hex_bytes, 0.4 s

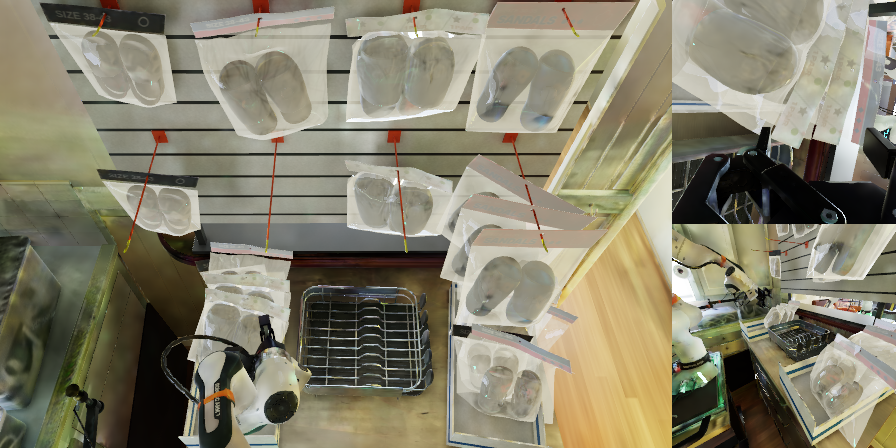R -177 1225 551, -22 63 74, -15 -77 62, 75. Camera 1504, 0 80 59, 100 0 0

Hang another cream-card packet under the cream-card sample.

74F6358F0763985A381C3
